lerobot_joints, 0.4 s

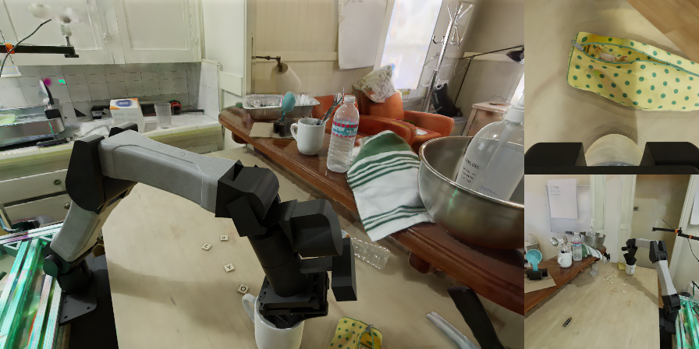R joints -50 128 121 -59 -1 -3, 315 -379 60, 27 -31 -91, -73 -68 1, 15. Camera 125 -590 488, 48 74 -47, 85 -53 3
{"j1.pos": -50.4, "j2.pos": 127.8, "j3.pos": 120.7, "j4.pos": -58.5, "j5.pos": -1.0, "j6.pos": -3.1, "grip.pos": 20}

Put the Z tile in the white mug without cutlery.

{"j1.pos": -51.1, "j2.pos": 125.3, "j3.pos": 117.7, "j4.pos": -56.7, "j5.pos": -1.7, "j6.pos": -3.6, "grip.pos": 11}
